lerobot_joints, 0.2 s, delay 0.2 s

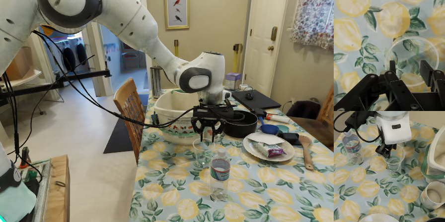R joints 12 45 -11 -92 12 135 -59, 683 31 142, -2 1 -100, -84 54 2, 37. Camera 286 -528 600, 34 84 -43, 91 -40 -6
{"j1.pos": 12.1, "j2.pos": 44.7, "j3.pos": -11.2, "j4.pos": -92.4, "j5.pos": 11.6, "j6.pos": 135.2, "j7.pos": -59.1, "grip.pos": 44}

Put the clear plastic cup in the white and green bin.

{"j1.pos": 14.0, "j2.pos": 42.8, "j3.pos": -11.7, "j4.pos": -96.0, "j5.pos": 11.6, "j6.pos": 137.6, "j7.pos": -56.5, "grip.pos": 45}
